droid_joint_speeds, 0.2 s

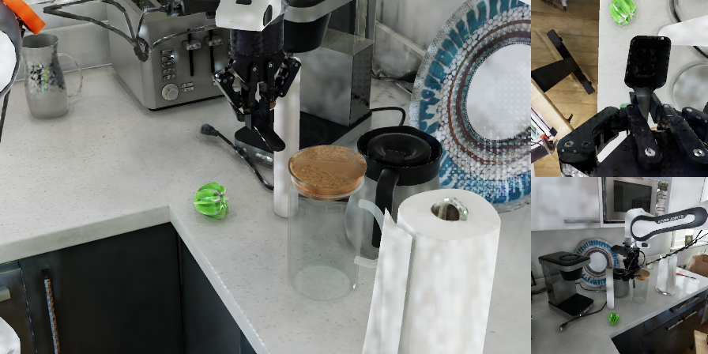R joints -3 -2 -6 -105 0 104 110, 550 -84 243, 0 1 -100, 87 -50 0, 20. Camera -413 -708 841, 72 46 -52, 53 -85 0

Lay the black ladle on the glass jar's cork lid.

[-0.11, 0.05, -0.12, 0.13, 0.00, -0.08, -0.23, 1.00]
